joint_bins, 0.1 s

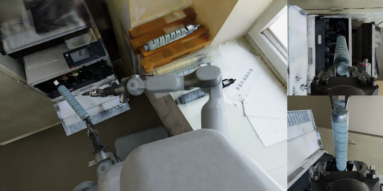R joints 18 63 -76 92 -27 7 1, 484 244 47, 20 92 -33, -15 36 92, 75. L joints 112 -73 -24 -126 -102 -27 18, 342 271 14, 97 23 0, 0 1 100, 33. Camera 113 3 839, 34 -9 -94, -26 -97 0

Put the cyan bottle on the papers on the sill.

125 136 128 120 126 129 132 217 128 128 128 128 128 128 128 0
